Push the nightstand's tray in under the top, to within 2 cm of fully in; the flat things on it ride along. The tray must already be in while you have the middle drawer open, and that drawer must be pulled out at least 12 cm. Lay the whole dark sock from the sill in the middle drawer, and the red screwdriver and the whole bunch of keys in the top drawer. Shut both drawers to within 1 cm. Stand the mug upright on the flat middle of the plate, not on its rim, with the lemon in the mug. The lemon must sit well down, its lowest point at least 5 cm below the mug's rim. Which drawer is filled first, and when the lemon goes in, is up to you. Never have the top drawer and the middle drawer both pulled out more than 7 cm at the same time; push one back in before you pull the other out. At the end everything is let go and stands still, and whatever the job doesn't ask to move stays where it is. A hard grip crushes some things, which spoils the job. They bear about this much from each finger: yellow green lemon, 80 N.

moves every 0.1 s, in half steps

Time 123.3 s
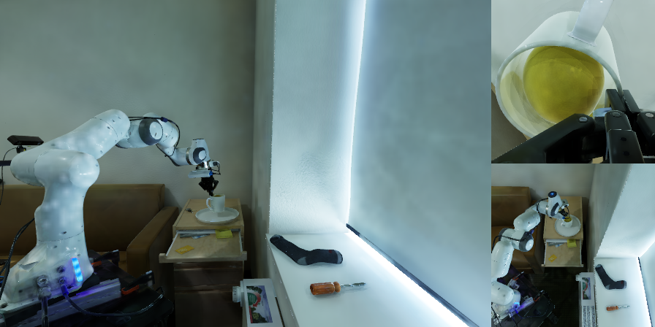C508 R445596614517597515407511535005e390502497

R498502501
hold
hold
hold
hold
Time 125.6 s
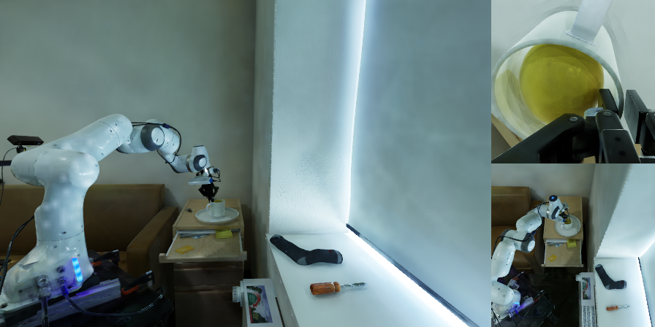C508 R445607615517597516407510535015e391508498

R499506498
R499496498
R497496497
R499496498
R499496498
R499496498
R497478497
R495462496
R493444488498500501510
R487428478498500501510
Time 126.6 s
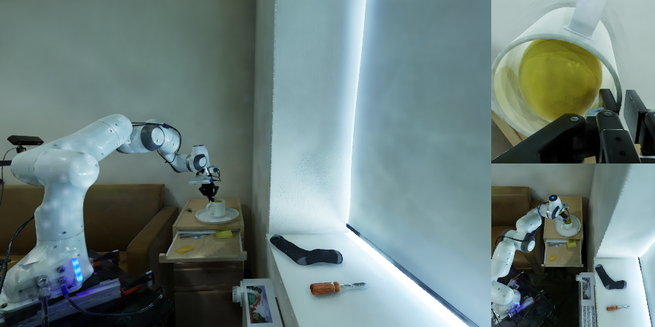C508 R445604616517597517407510535019e391507498

R482426460498498501525
R476430444496498501516
R476452444496498501516
R478470452
R485484465
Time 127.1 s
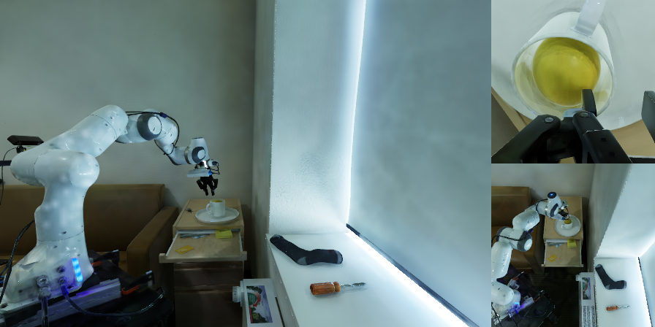C508 R443595612516597516407509535040e390497495

R488494474
R493498479
R494496484
R495496482
R495498482
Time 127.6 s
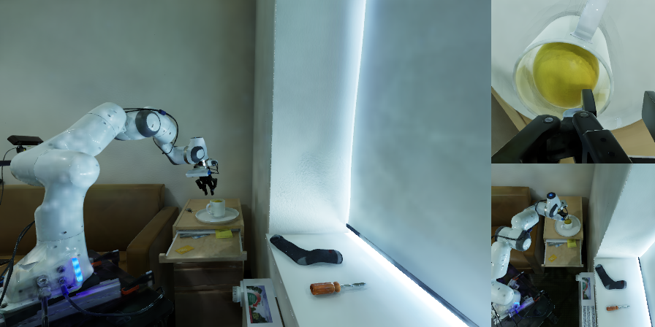C508 R442594610516597517407509535040e389494494

R496502484
R498504491
R501506496
R502504501
R503504505
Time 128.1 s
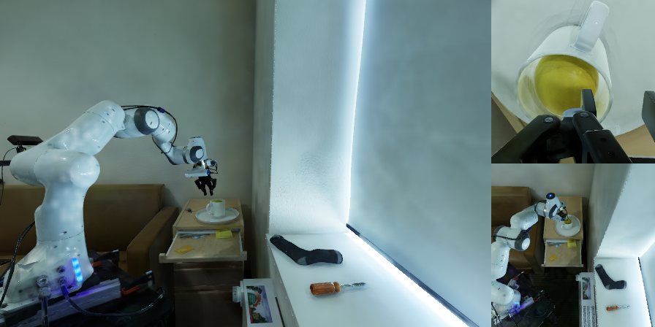C508 R442594608516597516407510534040e388491493

R503502505
R503502505
R503502505
R503502505
R503502505
R503502505
R503502505
R500504471500510506500
R499506435503520511500
R494508378504536522500
R485506328508550531500
R476498292508558538500
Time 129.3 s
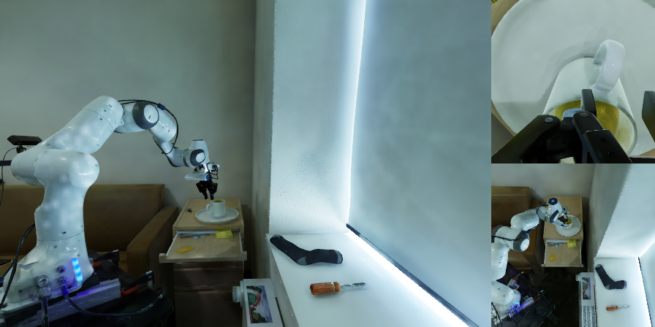C508 R445598596511598517412502548040e390485488

R467492273508562539500
R456488268508562539500
R449488270510562540500
R448490274510562540500
R451492277510562538500
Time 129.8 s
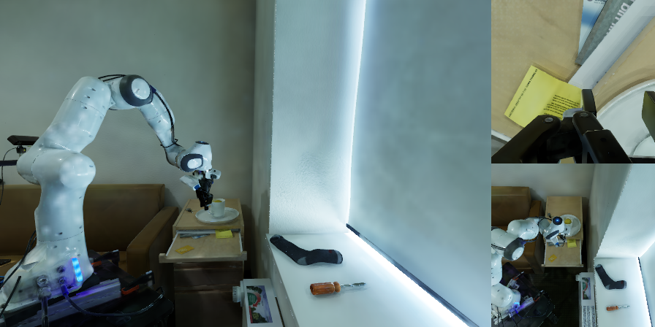C508 R443600558495598521439481577040e392466470

R456492281508558538500
R459492286509556536500
R462494291509556534500
R463496295512556532500
R470522305514550525500
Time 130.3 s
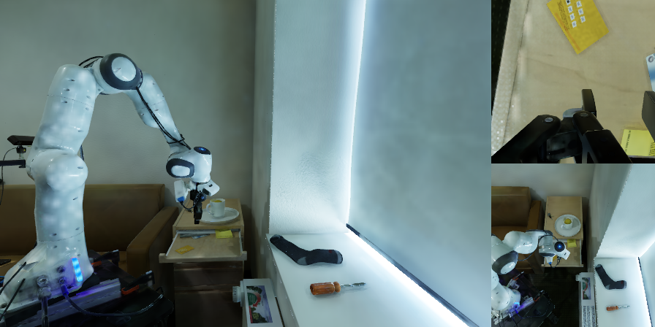C508 R441602520484594530476466591040e393456453

R476546317518546519500
R484580353519534507500
R489570404514522502500
R499592429512514493500
R500576463508508494500
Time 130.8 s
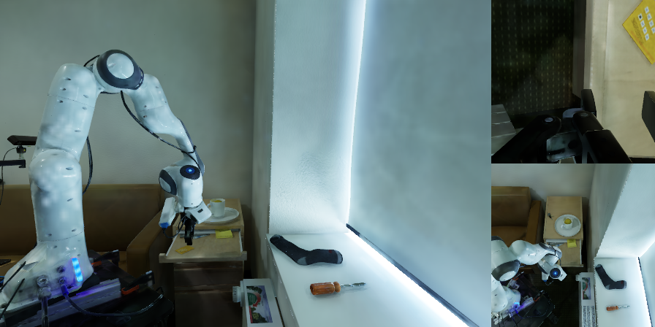C508 R441615495488589543493456589040e399457449

R507604467511506491500
R518630465514508487500
R519638493513506489500
R514638518512506495500
R509608542510504501500
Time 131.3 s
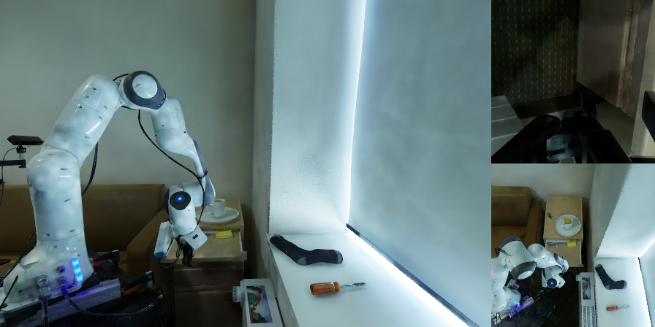C508 R442635490495587549492451587040e414469456

R506578555508504500500
R503542559508504500500
R498514562506504500500
R494498561508504500500
R492492558508504500500
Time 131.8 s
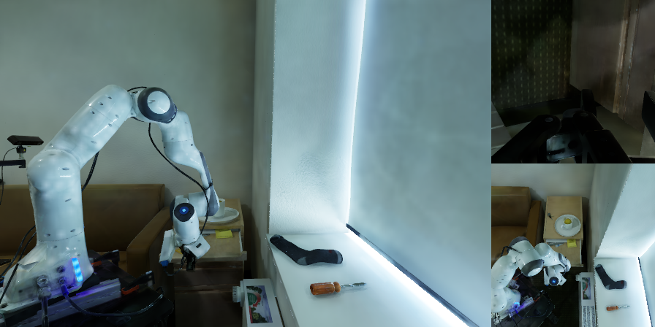C508 R443643499495586551491449586040e419479462

R491494572510504501500
R489498594514504502500
R485500622518504503500
R483502645520504503500
R482502655522504504500
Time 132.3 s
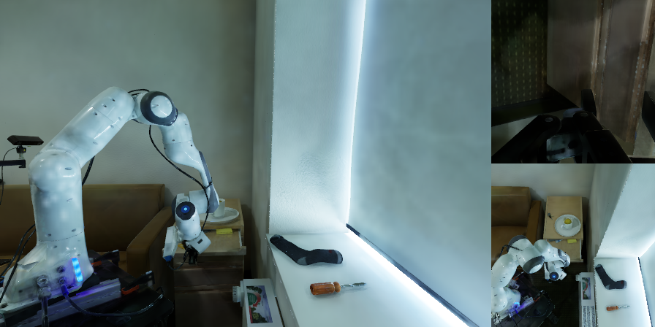C508 R442643514495583556490444582040e418481466

R482502657521506506500
R482504655521506506500
R483504651521508508500
R485504647523508508500
R485506647523508508500
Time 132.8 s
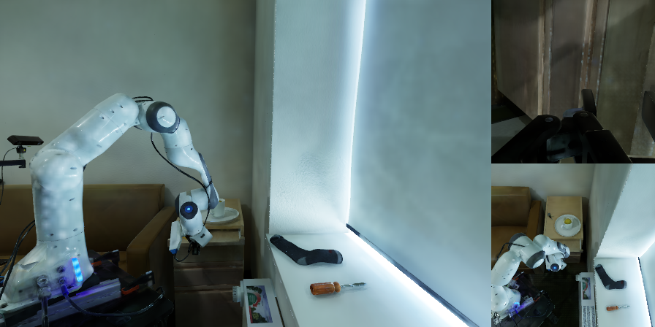C508 R439643539495576564490436576040e416487474

R485504639521508508500
R485504629519508507500
R488504603516508509500
R490504580512508508500
R493502562510508509500
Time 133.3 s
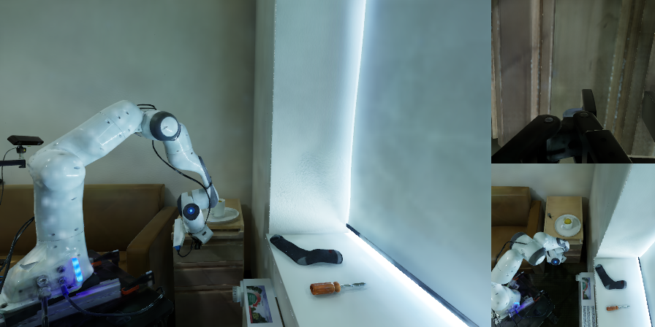C508 R438644558494571570490430570040e414494480

R494500552510508509500
R494496552510508509500
R492496554511508507500
R492494545509506507500
R492494537509506507500
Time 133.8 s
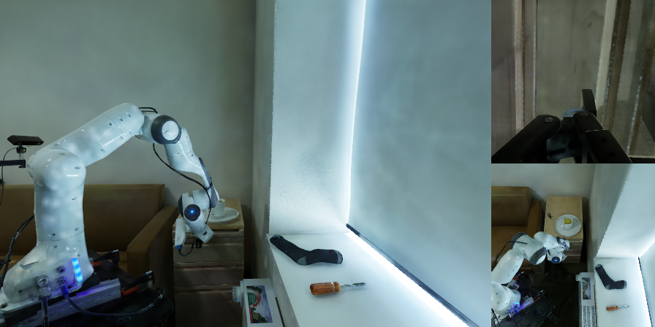C508 R438645563494569572490428569040e414497481

R493498509512506508500
R497502482516508509500
R498510460525508509500
R500516440529506508500
R501528444533506507500
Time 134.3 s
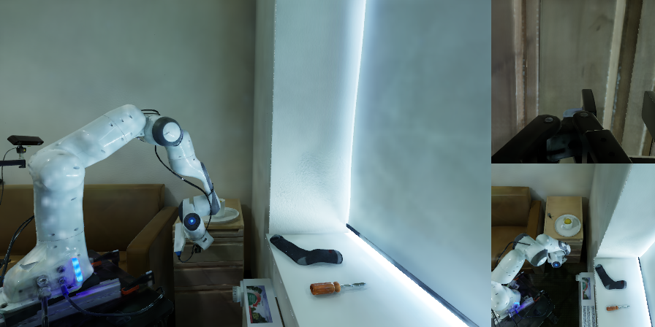C508 R438648559492562578492422562040e417499480

R501538457538506506500
R500526479528506505500
R495514495517504505500
R494498507510504503500
R497484518508502502500
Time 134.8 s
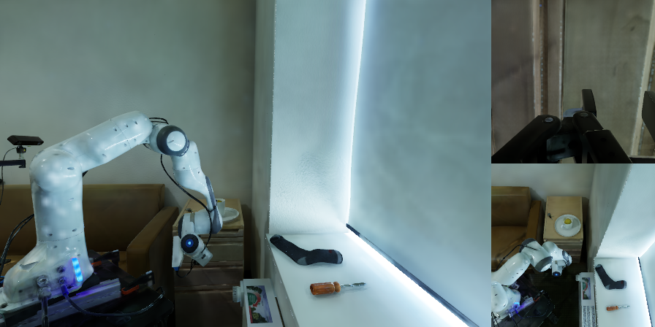C508 R438654553492553585495415553040e424506476

R497480518506502502500
R496480515506502502500
R495484511
R496488505
R500490500
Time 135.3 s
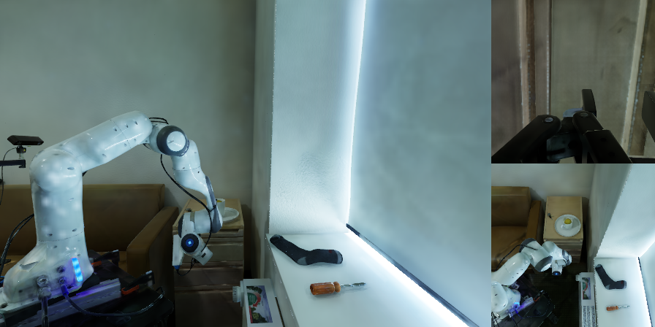C508 R437653555492551586495414550040e424506476

R503492497
R501494496
R499496496
R498498493
R498498493
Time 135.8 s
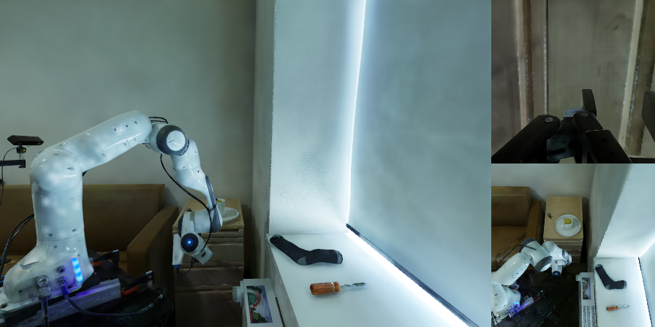C508 R438652555493551586496414550040e424506476

R497498495
hold
hold
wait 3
R502512517
R499524535
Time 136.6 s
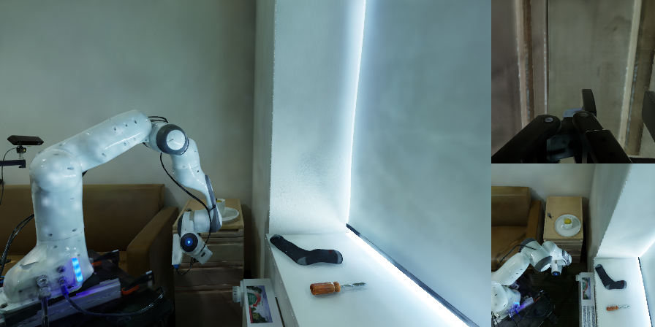C508 R438651555493550586496414550040e423506476

R497530547
R495538555
R495546557
R495552555
R497550549
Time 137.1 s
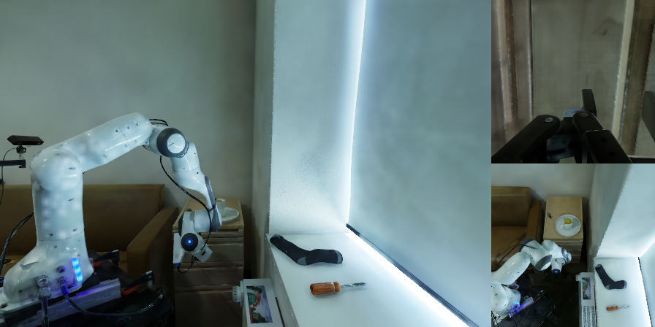C508 R437652562493548587495413548040e422508478

R499546543
R500542537
R501538534
R500538529
R501538527
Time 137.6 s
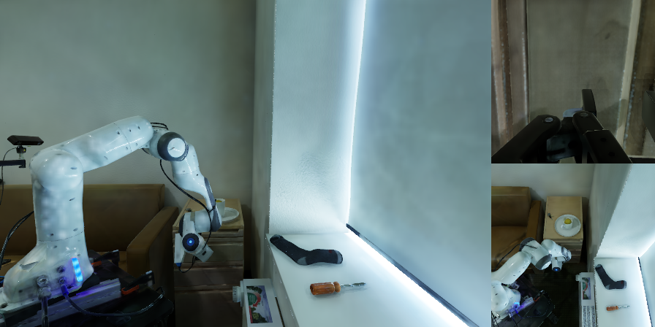C508 R437655566493549587495413548040e421512480

R499538525
R498538529
R496534528
R497532526
R498534522
